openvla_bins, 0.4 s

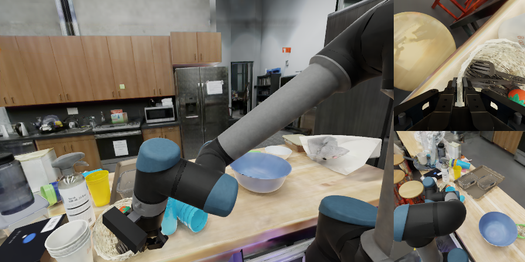R -143 292 407, -26 88 41, -85 -41 34, 7. Camera 435, -7 -97 -25

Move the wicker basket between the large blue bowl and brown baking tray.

95 71 152 136 193 146 0
